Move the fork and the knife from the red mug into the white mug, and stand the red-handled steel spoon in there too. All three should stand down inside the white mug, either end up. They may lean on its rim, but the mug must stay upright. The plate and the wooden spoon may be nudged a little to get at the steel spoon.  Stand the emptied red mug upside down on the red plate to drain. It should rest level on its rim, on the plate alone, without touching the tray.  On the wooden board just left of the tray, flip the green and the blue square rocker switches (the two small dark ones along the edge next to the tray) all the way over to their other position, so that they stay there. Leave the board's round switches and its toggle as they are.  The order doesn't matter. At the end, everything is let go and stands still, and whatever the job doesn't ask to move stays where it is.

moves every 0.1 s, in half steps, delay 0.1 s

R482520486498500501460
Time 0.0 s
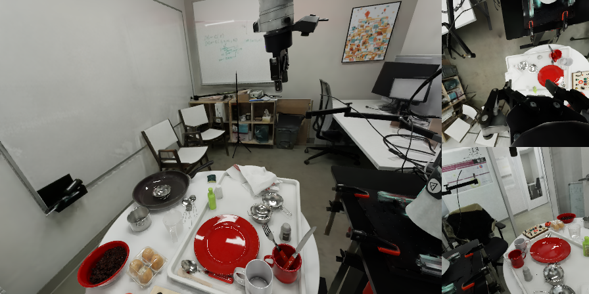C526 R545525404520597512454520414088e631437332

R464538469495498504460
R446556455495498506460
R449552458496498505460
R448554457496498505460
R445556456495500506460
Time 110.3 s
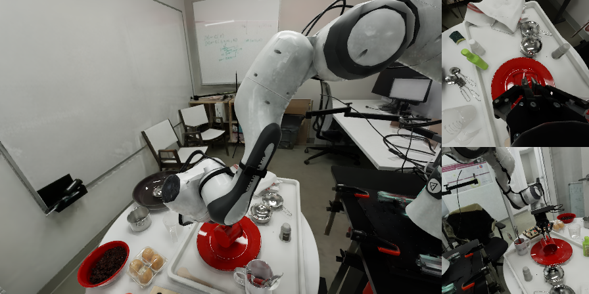C526 R495637373534586538575499434012e555496349

R524490512459492536490
R518496511456492535490
R512498513458494537490
R506500515458494537490
R504502515458494537490
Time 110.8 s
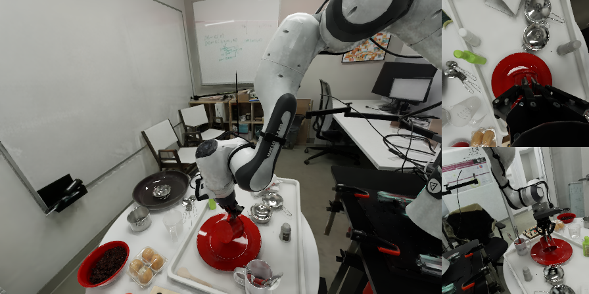C526 R498636377513598515578499437012e566485365

R500506513456496535490
R497510512455496536490
R494518512455498536490
R488528511453498538490
R486540508453498538490
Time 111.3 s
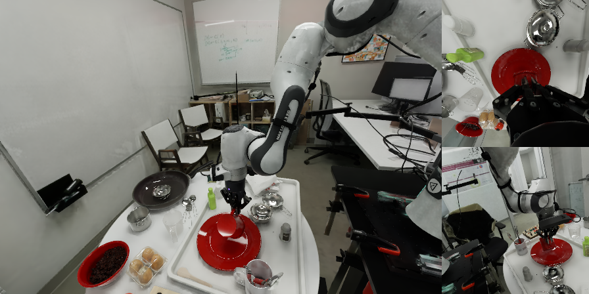C526 R501636379496600491581498441012e578486382

R482546509452500539490
R478552507450500540490
R473554508450502540490
R468556511450502540490
R467560512450502537490
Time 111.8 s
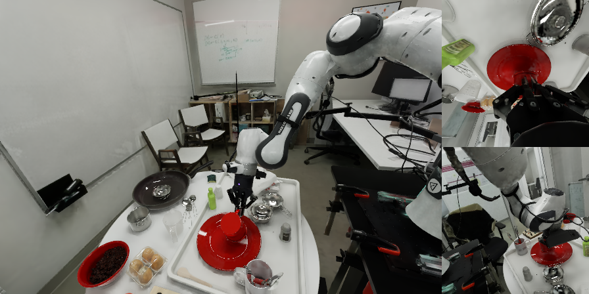C526 R503641380479591464584498445012e597501402

R466560511454504535490
R464556509458504531490
R466552505466504525490
R468548501475506516490e509592496
R471544502484506509490e487560490
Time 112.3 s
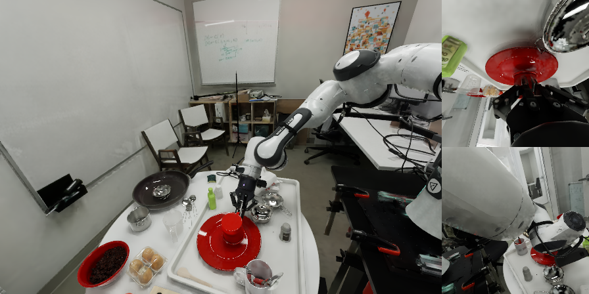C526 R502648381464574443585500447012e614524410

R476538501491504504490
R481534502
R485534504
R488534504
R491536504e466512491
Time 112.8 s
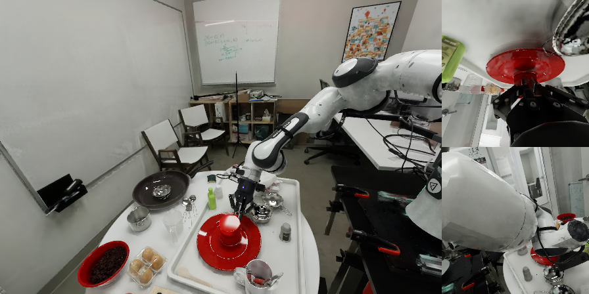C526 R500649381461571441584501446012e614529409

R492536503e467510490
R494534505
R496534508
R497530510
R500530510
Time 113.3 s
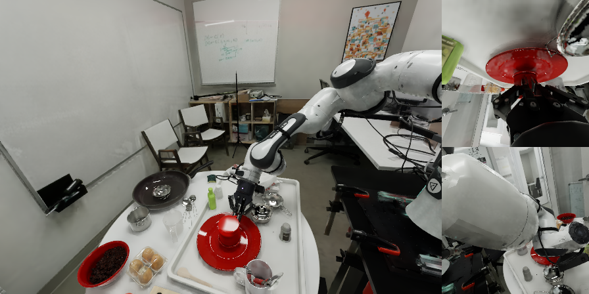C526 R499650380460569440584501446012e612529409

R499528508
R498518504
R496510501
R497504500
hold
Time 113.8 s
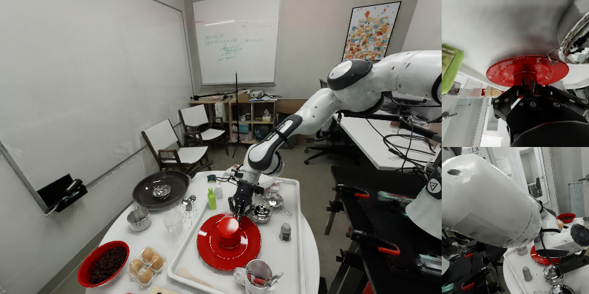C526 R499654382462571441584500446012e609530408

hold
hold
hold
hold
hold
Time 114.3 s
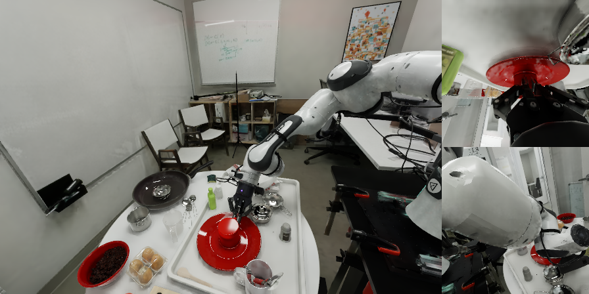C526 R499654382462571441584500445012e609530408

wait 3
R499496498
R498496497
R498496497
R498496497
R500496497
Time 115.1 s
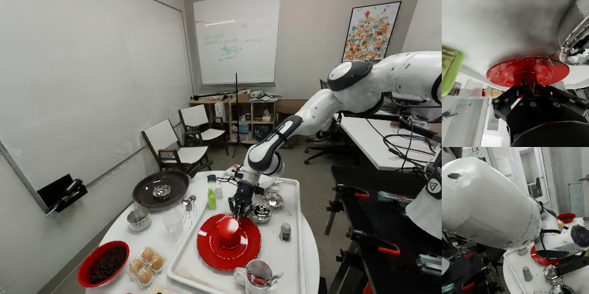C526 R499654382461571441584500445012e609530408

hold
hold
hold
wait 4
R501500502500500500528
R501498502500500500528
